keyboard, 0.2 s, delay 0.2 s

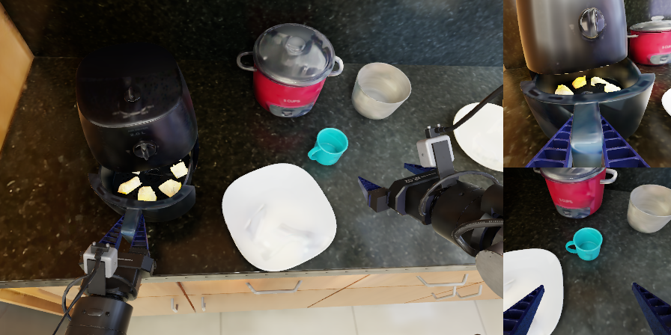R 302 559 304, -27 60 75, 94 2 33, 103. L -174 634 227, 9 9 99, 99 5 -9, 27. Camera 741, 7 88 48, 100 -8 0

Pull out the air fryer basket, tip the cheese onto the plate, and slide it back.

R> a3 r1 s1 x9 L> a3 s6 e2 x27
